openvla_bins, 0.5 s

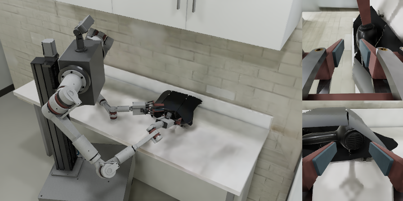R 157 110 1979, 51 -14 85, 84 32 -45, 63. L 69 46 2009, 100 -3 6, -1 82 57, 31. Camera 1290, 0 -83 -56

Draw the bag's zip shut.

124 135 110 128 128 128 210 120 134 119 131 127 134 145
